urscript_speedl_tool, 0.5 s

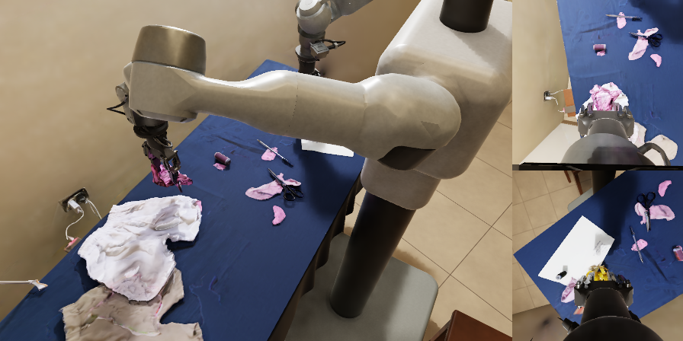R 159 836 1041, 1 100 0, -90 1 -44, 40. L -238 792 675, 0 100 0, 78 0 -63, 59. Camera 935, 0 75 66, 100 0 0

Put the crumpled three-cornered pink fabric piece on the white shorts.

speedl(in_tool([0.026, 0.244, 0.007, 0.00, -0.01, -0.34]), a=5) # right
rq_move(153) # right
speedl(in_tool([-0.233, 0.003, 0.038, 0.00, 0.00, -0.15]), a=5) # left
rq_move(101) # left
